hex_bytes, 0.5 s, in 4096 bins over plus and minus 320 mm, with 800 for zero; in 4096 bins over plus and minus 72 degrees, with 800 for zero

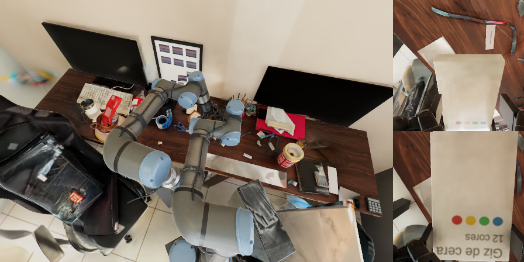R 161 974 515, -3 100 3, 70 0 71, 82. L 87 937 590, 30 91 -30, 71 0 70, 67. Camera 1194, 0 86 50, 100 0 0

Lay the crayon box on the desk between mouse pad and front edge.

80080080080080080085C8217FE81B7F67E580300B
